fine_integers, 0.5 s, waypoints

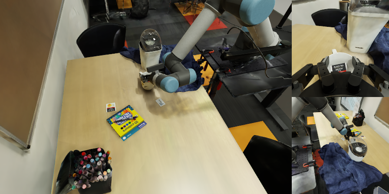R 657 23 104, 15 -85 -50, -98 -18 0, 60. Camera 855 756 820, -15 -61 -78, -97 25 -1
65725,2287,10424,17456,-14555,10043,5996

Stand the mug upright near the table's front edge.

60454,3894,13404,22543,-17670,5952,2991
